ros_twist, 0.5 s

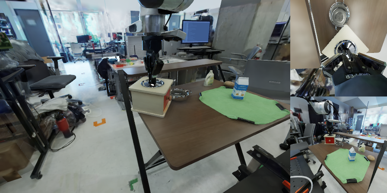R 687 266 129, 0 0 -100, -100 -1 0, 17. Camera 260 448 288, 84 -29 -46, -34 -94 -3

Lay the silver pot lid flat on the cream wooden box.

twist: {linear: {x: 0.001, y: 0.001, z: -0.001}, angular: {x: 0.00, y: 0.00, z: 0.00}}
gripper: {position: 0.048}
